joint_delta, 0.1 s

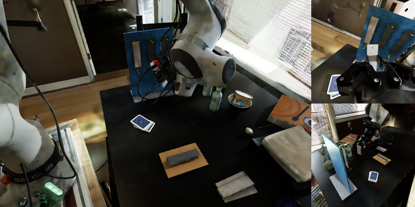R joints -12 19 4 -126 65 103 20, 495 155 260, -8 92 -39, 94 20 27, 30. Camera 160 -400 626, 37 66 -65, 86 -51 -2

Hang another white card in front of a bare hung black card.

R495514518492594486523470
